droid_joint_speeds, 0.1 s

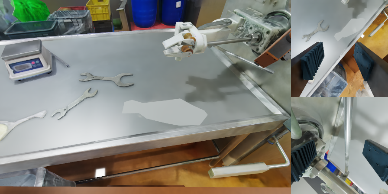R joints 36 47 -33 -104 -110 -72 25, 589 -506 258, 60 -29 -75, -40 70 -59, 69. L joints -99 95 90 -82 -20 -87 -142, 385 166 562, 32 -28 -90, -65 -76 0, 46. Torso joints 98. Base. Camera 60 -1 567, 68 0 -73, 0 -100 0

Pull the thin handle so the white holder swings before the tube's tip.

done
